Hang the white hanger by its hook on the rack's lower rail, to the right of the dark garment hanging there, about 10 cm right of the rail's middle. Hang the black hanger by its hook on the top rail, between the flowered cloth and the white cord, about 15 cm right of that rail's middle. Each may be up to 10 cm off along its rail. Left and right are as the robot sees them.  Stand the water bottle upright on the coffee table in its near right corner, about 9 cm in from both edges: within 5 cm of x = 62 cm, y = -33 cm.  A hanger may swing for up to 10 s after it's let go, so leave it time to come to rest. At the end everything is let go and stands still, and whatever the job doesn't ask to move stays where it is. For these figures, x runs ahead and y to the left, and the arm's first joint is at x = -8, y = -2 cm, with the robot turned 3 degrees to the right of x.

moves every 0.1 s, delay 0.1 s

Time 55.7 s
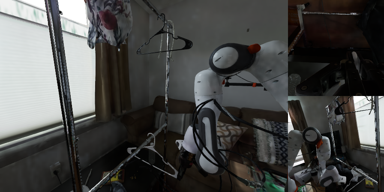C511 R551651379481598511445499416006e584488358

R497516514
R496510514
R496505514
R497504514
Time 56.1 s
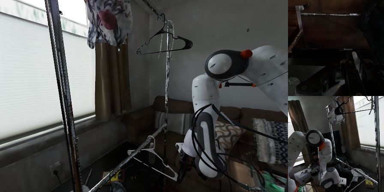C511 R551654379481598511445499417006e583492359

R498503511
R499503507
R500503503
R501502500
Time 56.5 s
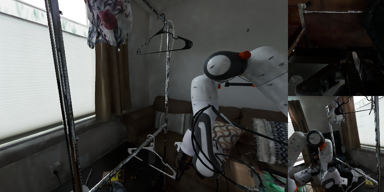C511 R550655382481597513443500418006e582493359

hold
hold
hold
hold
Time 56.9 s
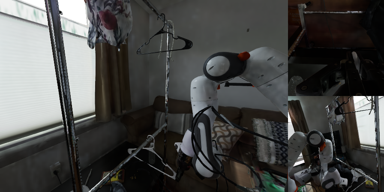C511 R550655382482598513444500417006e582493360

hold
hold
hold
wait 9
R501499500500500500540
